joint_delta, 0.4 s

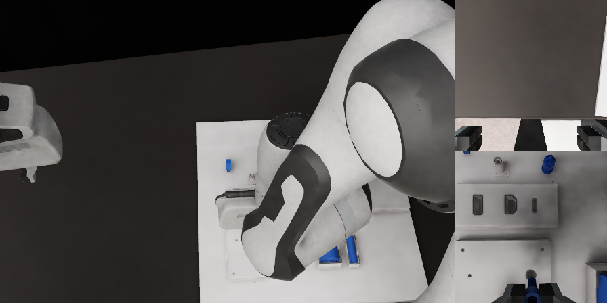R joints 6 9 8 -165 -12 174 78, 323 -150 54, 0 0 -100, -11 -99 0, 11. L joints -1 -37 0 -158 0 119 44, 330 244 308, -2 0 -100, -1 -100 0, 78. Camera -112 9 963, 55 -9 -83, -16 -99 0

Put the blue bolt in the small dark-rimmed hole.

R524521471505476517519494
